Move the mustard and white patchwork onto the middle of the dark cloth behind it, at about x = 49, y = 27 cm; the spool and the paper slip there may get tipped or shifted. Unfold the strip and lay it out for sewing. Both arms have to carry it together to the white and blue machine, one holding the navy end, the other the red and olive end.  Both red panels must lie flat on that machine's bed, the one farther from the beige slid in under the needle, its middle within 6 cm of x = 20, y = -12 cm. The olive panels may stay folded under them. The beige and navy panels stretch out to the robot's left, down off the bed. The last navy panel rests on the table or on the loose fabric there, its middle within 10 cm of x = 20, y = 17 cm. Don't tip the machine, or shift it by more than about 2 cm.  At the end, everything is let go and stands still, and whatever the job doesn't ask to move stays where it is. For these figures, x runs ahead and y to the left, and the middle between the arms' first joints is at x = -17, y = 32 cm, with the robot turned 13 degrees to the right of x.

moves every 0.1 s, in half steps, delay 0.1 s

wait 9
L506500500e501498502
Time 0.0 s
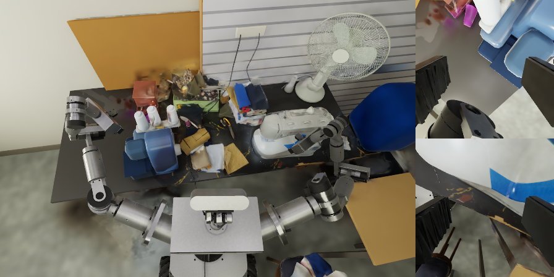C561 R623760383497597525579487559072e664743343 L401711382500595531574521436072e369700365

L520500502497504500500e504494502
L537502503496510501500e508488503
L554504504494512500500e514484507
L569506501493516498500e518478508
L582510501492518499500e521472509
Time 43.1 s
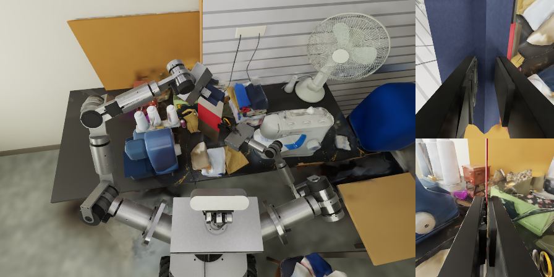C561 R521748408423518561562498578002e623776323 L502686408530587540445550433017e420634342

R510508494515504490500 L493514477499504498490
R510510494512504490500 L495514478500504500490
R507504496506502495500e494504484 L495508488
R507504496506502492500e493506482 L497508487500502500490
R510506494512506490500 L494514481500504500490
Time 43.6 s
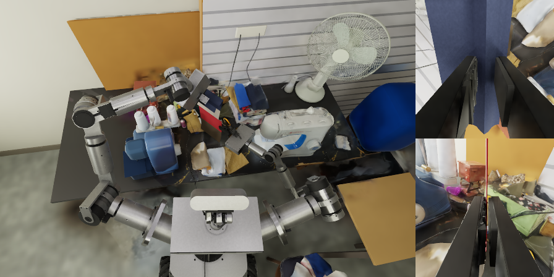C561 R523750406426517565564485576003e624777319 L500690403531587538443549434016e415633342

R511506491514506488500 L493516480500506500490
R512508492511504488500 L496516480
R512508492512504490500 L495518478500504500490
R512510492514506488500 L493518480498506501490
R513510491512506487500 L493516480498506501490
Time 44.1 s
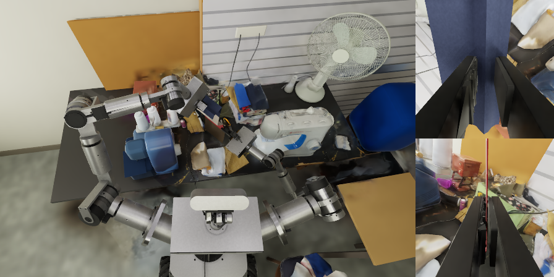C561 R526752405432516571565469569003e625778313 L499695397533587536440549437016e410633341

R511506491511504488500 L494516481500506500490
R511506491512504487500 L496516483500506500490
R513508491512506487500e493506464 L494518481500506500490
R515508490512506487500e491506458 L494518481500506500490
R512508490511506488500 L496514483
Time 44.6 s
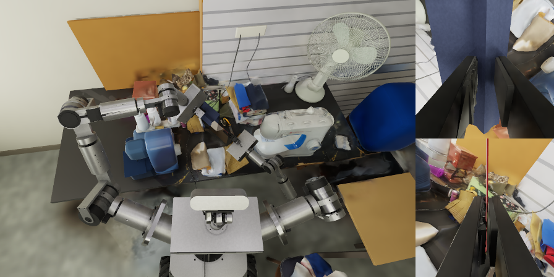C561 R529754402437516576563452561003e625779306 L497700392535587534437549439016e405633341

R512508490511506488500 L496516483500506500490
R514508488512506487500 L496518483500508500490
R515510487512506487500 L496520483500506500490
R512508490509504489500 L495516485498506501490
R512508490510506487500 L497516487498506501490
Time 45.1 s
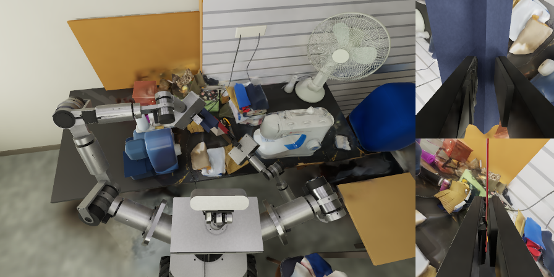C561 R533755399444513582560439551003e624780297 L497704387537587532434549443016e402634341

R515508487513508484500e487498454 L498520486500508500490
R517510486513508484500 L495522485500508500490
R513510491507506489500 L495516488
R512508490508506488500 L498516488500506500490
R517508486514506483500 L498522486500508500490
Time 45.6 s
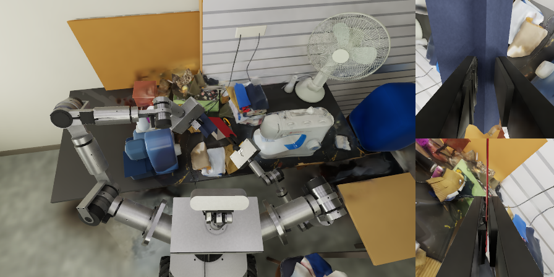C561 R537757396451512586554426541003e622779287 L496709384538588529430548447016e399635342

R518512484513508481500 L497524484498508501490
R518510482512510480500 L498524486500508503490
R518510482512508480500 L500524487500510503490
R518512484510508484500 L500520487498508501490
R517508483511508482500 L500520487500508500490
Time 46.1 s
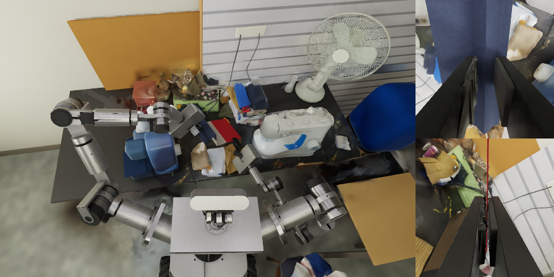C561 R541759392459508591542413527003e618776273 L496715380539588526426547452016e398637344

R517510480512508480500 L500524487500510500490
R518510482510508481500 L499524490498508501490e494516518
R518510482508510482500 L499522490500508503490
R520510480510510481500 L502522487500510500490
R520512480509508479500e474468448 L502524490500508500490
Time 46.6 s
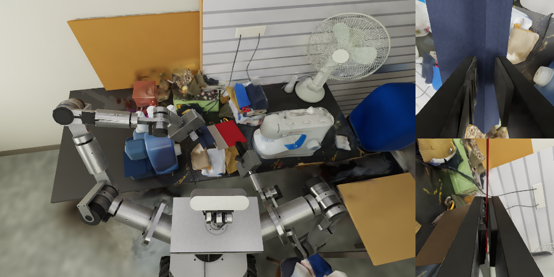C561 R546760387468504595527405513003e612770258 L496721377541589522422546458016e397640347

R512510487504506486500e489482472 L500516494
R512506487503506492500 L502516493498506501490
R517506483507508486500 L503520492498508501490e500518518
R519512479505508485500 L503524492501508502490
R516508481505506485500 L503524492500508500490
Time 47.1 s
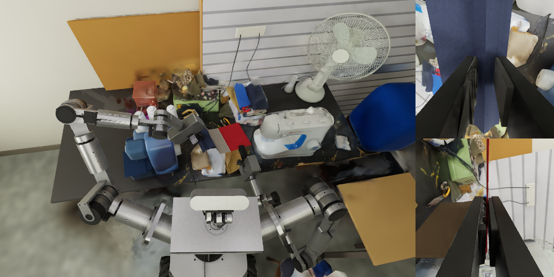C561 R551763382475502597514401506003e607763248 L497726375542589519419546464016e396642350

R517506483505508488500e538508504 L503524492498508501490
R518506482503508492500e558520519 L505524493500508500490
R514502480503504492500 L505526493500508500490
R518506482503506495500 L503526492500508503490
R517506483502508496500e545514522 L505526493501508502490e504520520
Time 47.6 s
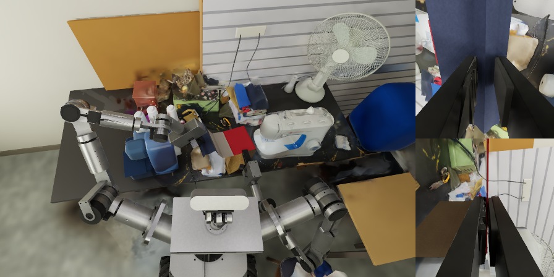C561 R556765378482501598506400502003e615763248 L498732372543589516417546469016e397645353

R516508481500506494500e546514524 L506524492500508500490e501524523
R514504483503504495500 L506524492497506500490
R517506483502506496500 L506524495500506500490
R518506482500506497500 L508526494500508500490
R518506482502506499500e528504511 L508526494500508500490
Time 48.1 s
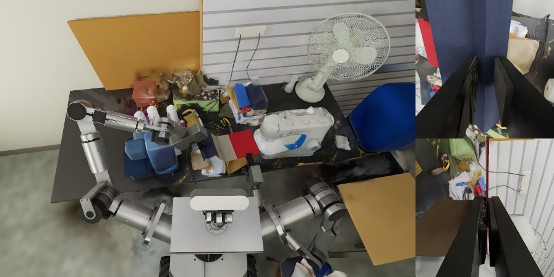C561 R561766373489500599502400500003e623765251 L500739371544589513415546475016e399649357

R518508482500506500500e529506515 L508524494500508500490
R516504481502506499500 L506524495498508501490e506524519
R518504482500508497500 L507526496501508502490e507526520
R518506482499506498500 L509528492500506500490
R518508482500506500500e517500504 L509524495500506500490
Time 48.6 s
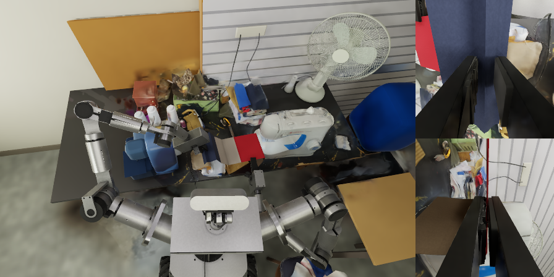C561 R566768368496500600501400500003e628764251 L502745369545589510413546481016e401654361

R518508487e519502510 L510524497
R515506493502502499500 L512526498500504500490
R519506492 L512526498e511526517
R519506492500502500500 L510526497500504500490e511528517
R520506493500504500500 L512526495
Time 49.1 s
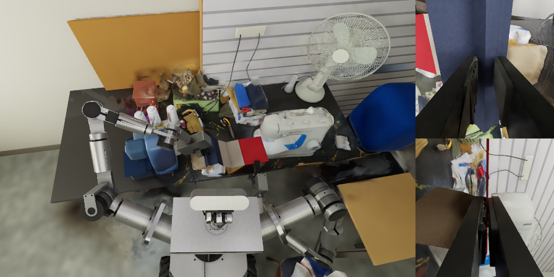C561 R572770365499499600500400499003e632763251 L505752368545589508412546484015e405658364

R520506493 L513526497500504500490
R519508492499502498500 L512524498
R519508492 L512524498500504503490
R520506499 L513524500e515526514
R520506502 L517522501e513530515
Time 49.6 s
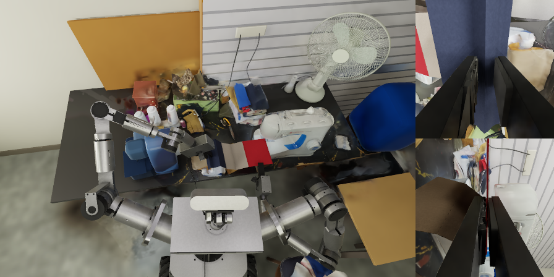C561 R577772363501500600500400500003e636761250 L508759368545589507412545487015e410661366

R521508500 L517524499
R523508502 L516524500
R523506502 L516524500
R523506502 L516522500
R520508502 L516522500
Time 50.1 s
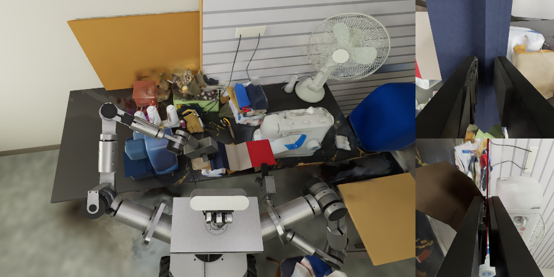C561 R582774363501500600500400500003e641759251 L513764368545589506412545487015e415667369

R517506501 L514520501e509526511
R518506503e503492492 L514520501e509528511
R521506503e503490492 L517520501
R524506503 L518520503
R524508503 L518520503
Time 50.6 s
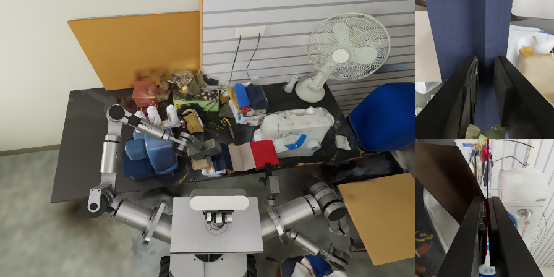C561 R588775364501500600500400500003e644757250 L517770368545589506412545487015e419672370

R522506505 L518520503
R521506503 L518520503
R520506502 L515518503
R515504503e499494493 L511514501e507520505
R513504502e495494491 L511512501e507520505
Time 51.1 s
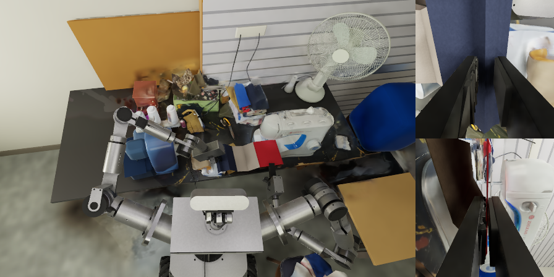C561 R593777365501500600500400500003e649755251 L522775369544589506412545487015e425675371

R515504503 L514512501
R514504504 L513510502
R513504502 L511510501
R510504502 L508510501
R510502502 L507508502
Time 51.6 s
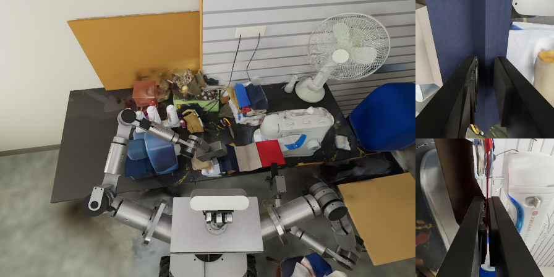C561 R597778365501500600500400500003e650754250 L525777370545589506412545487015e428679371

R510502502e494496492 L507506502
R507502502e491496489 L508506501
R508502501 L507506502
R507502502 L506506500
R506502500 L506506500
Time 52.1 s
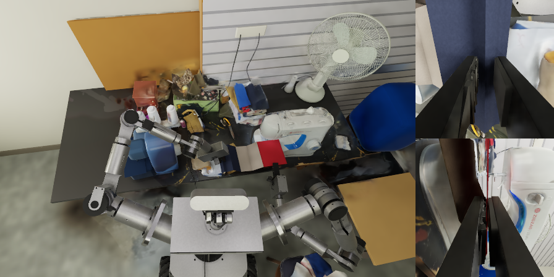C561 R599779366501500600500400500003e650753249 L527779370545589507412545487015e430680371

R506500500 L504504502
R504502502e491498492 L504504502
R504502502e489500491 L504504502
R506500500 L504504499
R504500502 L503502500
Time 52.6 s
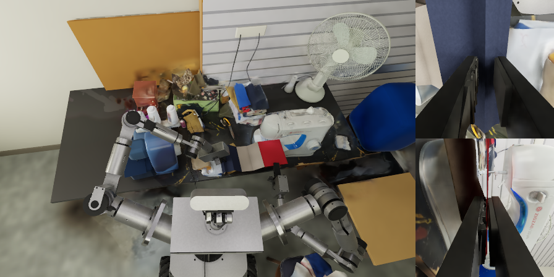C561 R600779366501500600500400500003e650752248 L528780371545589506412545487015e431681371

R504502502 L503502500
R506500500 L503504500
R504500499e491498492 L503504500
R503502500e487500490 L504502502
R504502502 L504502502
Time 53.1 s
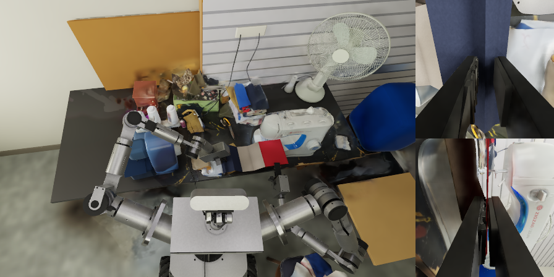C561 R601779366501500600500400500003e649751248 L529781371545589506412545487015e432682371

R504500502 L503504500
R504500502 L503504500
R503502500
hold
Re490500495
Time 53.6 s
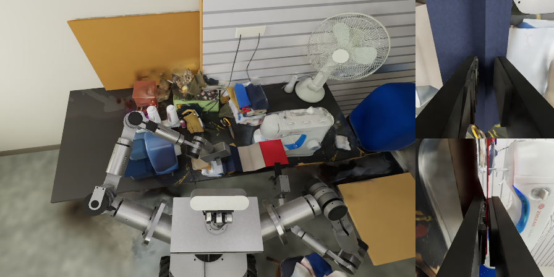C561 R602780367501500600500400500003e649751247 L530782371545589506412545487015e433682371

Re490500495
hold
hold
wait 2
R500500500500502500514
R500500500500502500509
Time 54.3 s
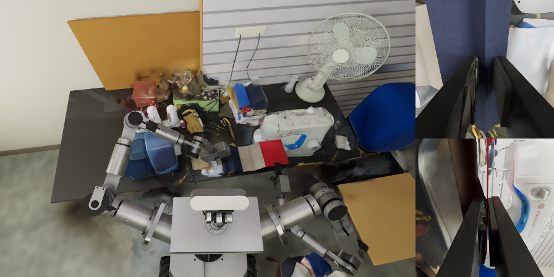C561 R602780367501500600500400500008e648751247 L530782371545589506412545488015e433682371

hold
hold
hold
hold
hold
R501498489
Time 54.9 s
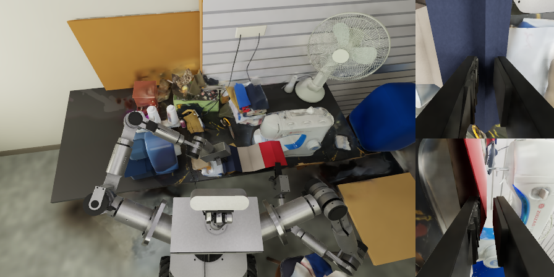C561 R602780367502500600500400500012e648751246 L530782371545589506412545488015e433682371

R503498476
R505500472
R504500473
R504500473
R504498473500500500512
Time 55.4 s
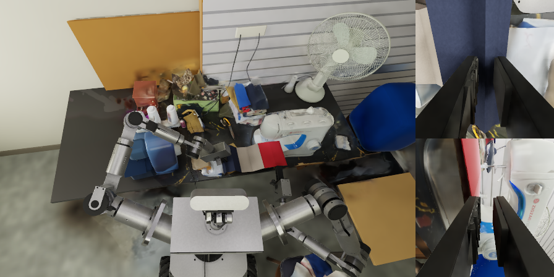C561 R603779361502500600500400500012e649747244 L530782371545589506412545488015e433682371

R504494473500500500512
R504492473
R504492473 L502500499499500498490
R502492475
R503494479e494478481
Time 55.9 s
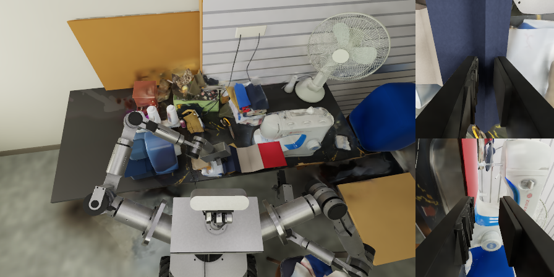C561 R604778353503500600500400500024e651742241 L530782371545589506412545488015e432682371

R501488486500498500516e493478480 L498502513
R502478490500500500516 L495502522
R502476490 L495502525
R502476490 L495502528
R502476490 L495500528
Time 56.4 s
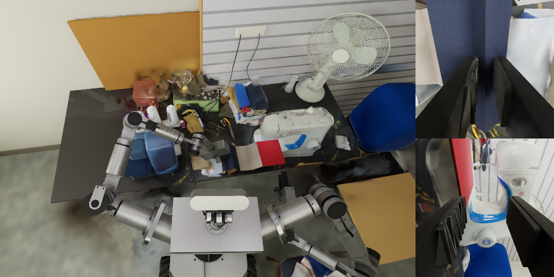C561 R605773350502500600500400500040e651737237 L529783375545589506412545488015e431684372

R500486494 L497500515
R500496497 L497502515
Re485490486 L497502524
Re481490484 L496500527
L494502526
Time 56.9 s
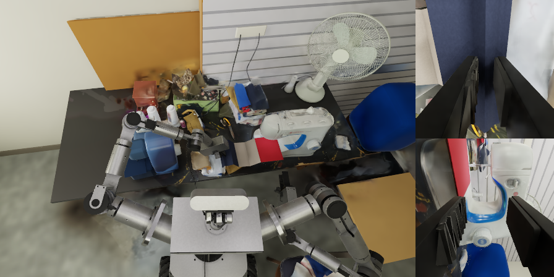C561 R604770349502500600500400500040e651734235 L528783381545589506412545488015e430686372

L494502526
L499500517
L499502517
Re480492486 L495506522
Re479490484 L494506526
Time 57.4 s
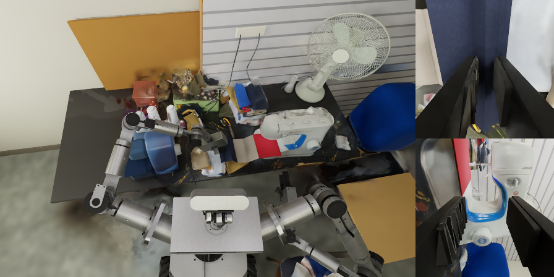C561 R604770349502500600500400500040e650733234 L527783387545589506412545488015e428688373

L494506526
L495504522
L496512511498498504490
L495522504498500510490
Re480492486 L497522500499500511490
